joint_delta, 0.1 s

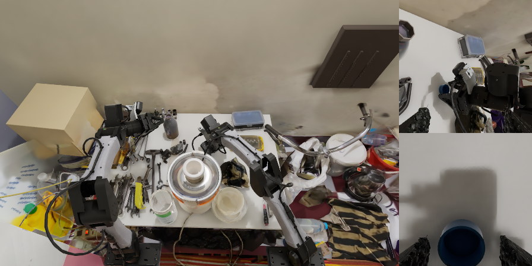R joints 34 148 133 -58 0 0, 466 11 353, 23 16 -96, 56 -83 0, 60. L joints 7 99 81 -25 53 -27, 453 232 582, 53 -74 -41, -15 -56 81, 61. Camera -102 35 1326, 56 3 -82, 3 -100 -2

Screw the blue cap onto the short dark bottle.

R500500502505495496501 L500500500500500500499
